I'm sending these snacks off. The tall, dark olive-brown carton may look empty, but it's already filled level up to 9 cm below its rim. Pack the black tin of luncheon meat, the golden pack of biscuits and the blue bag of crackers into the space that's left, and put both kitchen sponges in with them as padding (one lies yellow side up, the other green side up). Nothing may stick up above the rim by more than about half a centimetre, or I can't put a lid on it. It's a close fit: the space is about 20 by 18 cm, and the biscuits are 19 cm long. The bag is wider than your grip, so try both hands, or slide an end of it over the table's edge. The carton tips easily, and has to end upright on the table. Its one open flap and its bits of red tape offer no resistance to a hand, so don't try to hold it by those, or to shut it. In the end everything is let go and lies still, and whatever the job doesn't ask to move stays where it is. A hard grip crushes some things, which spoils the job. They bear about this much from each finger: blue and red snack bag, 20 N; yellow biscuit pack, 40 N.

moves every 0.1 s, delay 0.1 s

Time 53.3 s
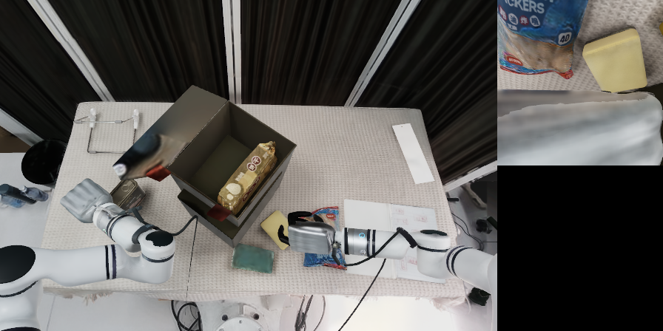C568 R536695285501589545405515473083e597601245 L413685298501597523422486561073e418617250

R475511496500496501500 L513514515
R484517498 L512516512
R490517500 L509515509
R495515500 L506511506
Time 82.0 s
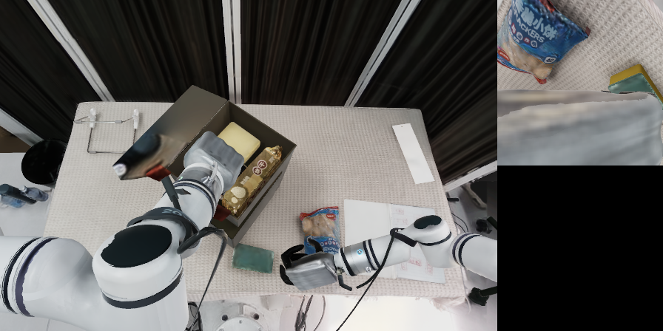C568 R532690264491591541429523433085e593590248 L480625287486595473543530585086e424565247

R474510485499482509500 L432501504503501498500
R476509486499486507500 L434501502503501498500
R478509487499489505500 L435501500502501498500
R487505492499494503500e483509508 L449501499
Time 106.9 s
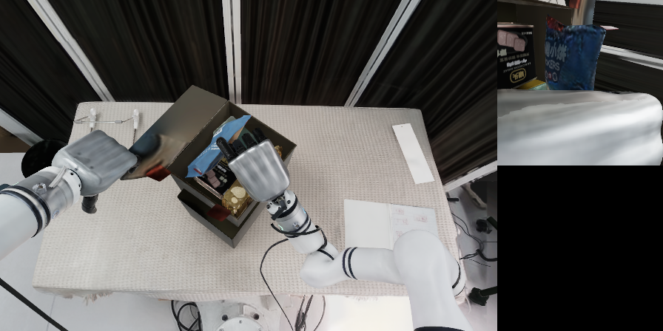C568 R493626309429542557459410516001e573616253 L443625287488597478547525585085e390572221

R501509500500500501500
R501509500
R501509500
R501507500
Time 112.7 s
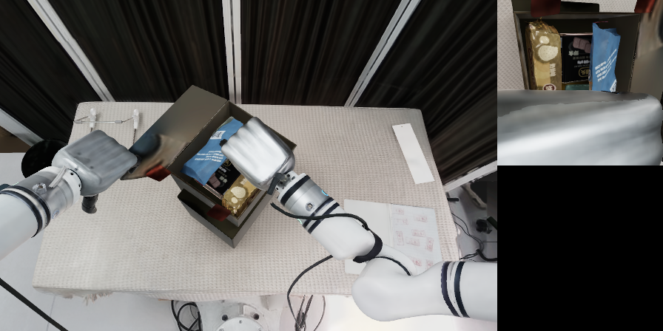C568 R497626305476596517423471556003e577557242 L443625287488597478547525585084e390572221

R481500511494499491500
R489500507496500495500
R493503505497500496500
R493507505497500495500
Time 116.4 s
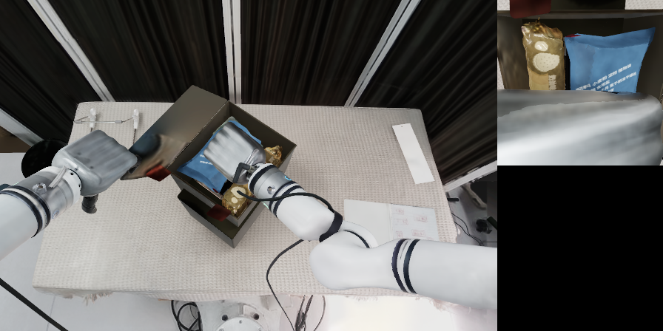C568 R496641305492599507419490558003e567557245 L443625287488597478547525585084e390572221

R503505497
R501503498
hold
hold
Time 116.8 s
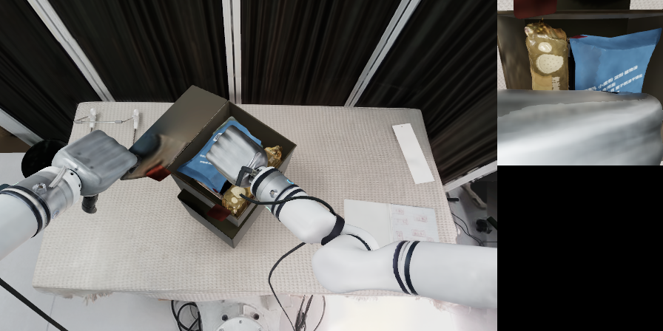C568 R496642305492599507420490558003e567557246 L443625287488597478547525585084e390572221

hold
R500493500500500501540
R500485500500500501540
R504472500500500500526
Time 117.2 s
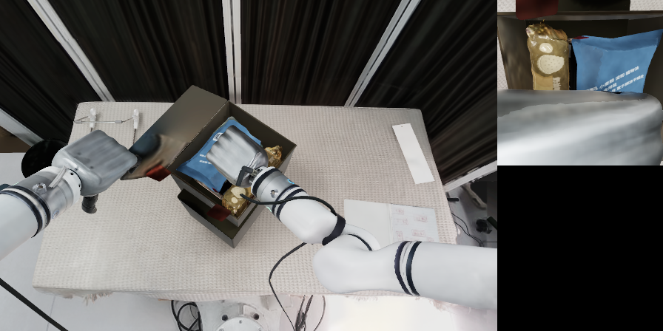C568 R497639305492599506420490558037e570554242 L443625287488597478547525585084e390572221

R508465498500500500511
R525470499500498499506
R540479498499495499500
R556486498499494497500
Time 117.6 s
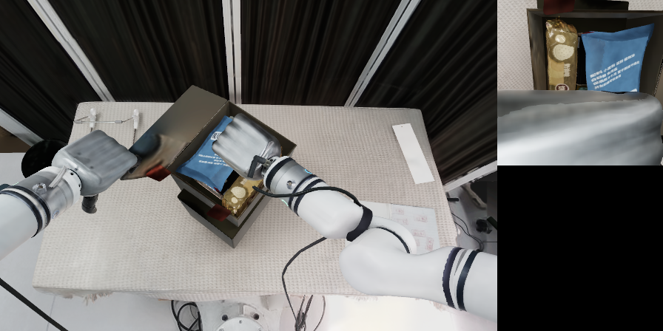C568 R508629303492600503416491554043e582552234 L443625287488597478547525585084e390572221

R556488498499494497500
R542492501500497497500
R538494501500496497500
R526495499500496498500
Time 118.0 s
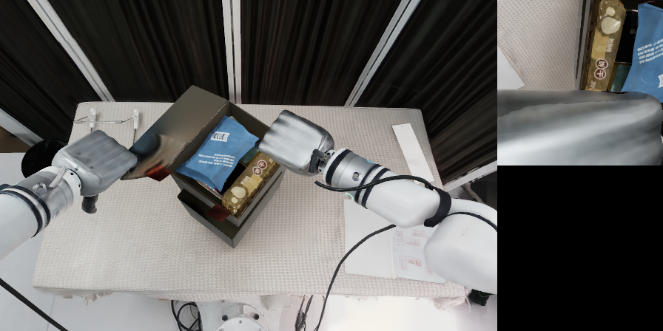C568 R524626302496600502412496548043e602563226 L443625287488597478547525585084e390572221

R537494500499496499500
R535494498498493498500
R532496498497494499500
R514498497498496499500
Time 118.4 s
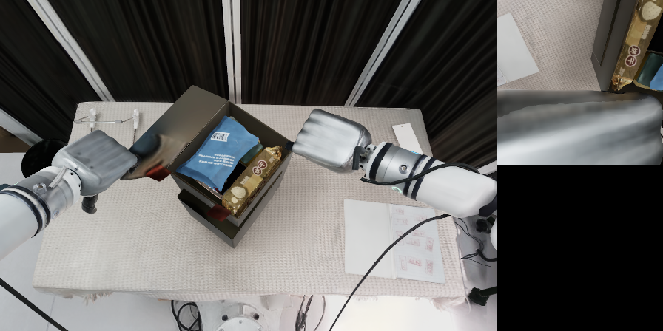C568 R537624302500600502408500540043e611574223 L443625287488597478547525585084e390572221

R504499499
hold
hold
hold
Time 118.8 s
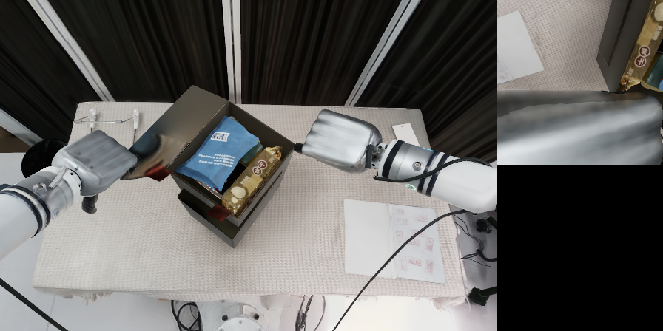C568 R538624302501600500408500540043e613577222 L443625287488597478547525585084e390572221

hold
hold
hold
hold
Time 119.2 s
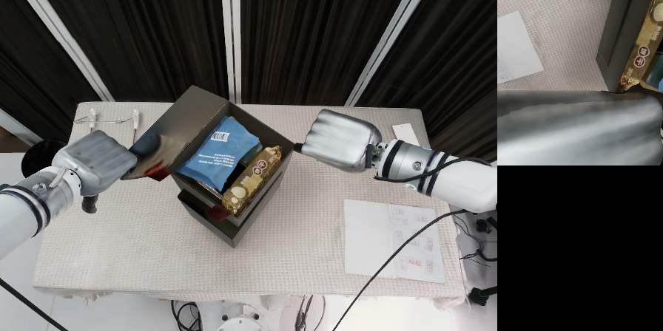C568 R538624302500600500408500540043e613577222 L443625287488597478547525585084e390572221

hold
hold
hold
hold
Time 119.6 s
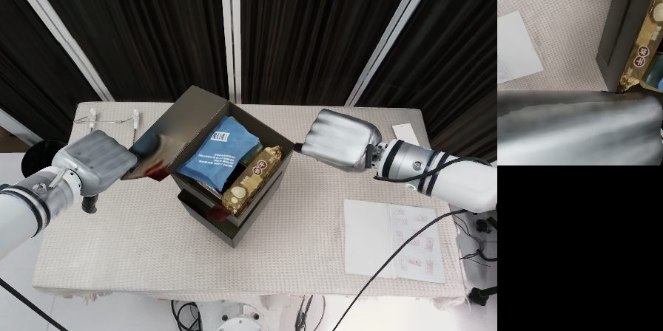C568 R538624302500600500408500540043e613577222 L443625287488597478547525585084e390572221

hold
hold
hold
hold
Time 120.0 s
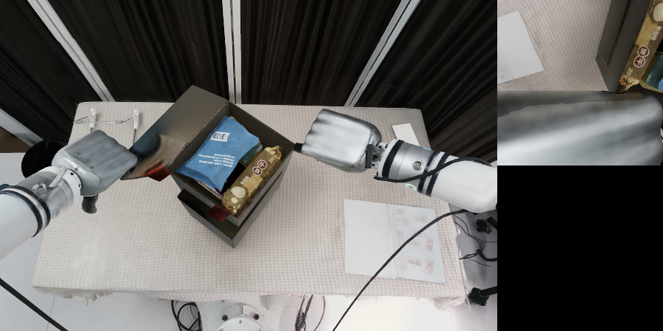C568 R538624302500600500408500540043e612577222 L443625287488597478547525585084e390572221

done
